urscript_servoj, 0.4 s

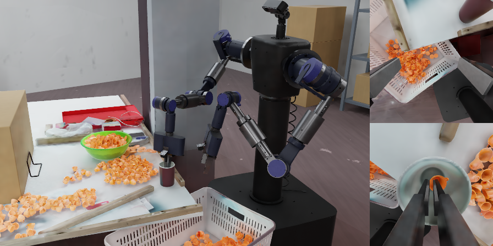R joints 150 -109 -90 -37 -6 90 -9, 542 45 81, 11 10 -99, 65 -76 -1, 5. L joints 57 86 -56 -111 -18 122 -42, 427 228 165, 23 -7 -97, -27 -96 1, 90. Camera 1027 1612 913, -32 -88 -34, -94 34 0
servoj([2.6266, -1.9091, -1.5717, -0.6515, -0.1045, 1.5639, -0.1604]) # right
rq_move(241) # right
servoj([1.0005, 1.5041, -0.9751, -1.9349, -0.3113, 2.1272, -0.7411]) # left
rq_move(0) # left

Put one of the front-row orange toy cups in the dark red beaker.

servoj([2.6283, -1.9018, -1.5742, -0.5732, -0.0965, 1.4889, -0.1605]) # right
rq_move(248) # right
